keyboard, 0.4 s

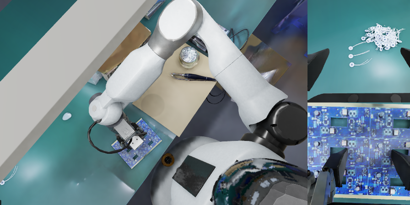R -71 1021 72, 26 93 -28, -74 0 -68, 60. L -532 806 -122, -43 58 69, 85 2 52, 98. Camera 1032, 0 97 23, 100 0 0

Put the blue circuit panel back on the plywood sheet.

R> d3 r10 w2 x41
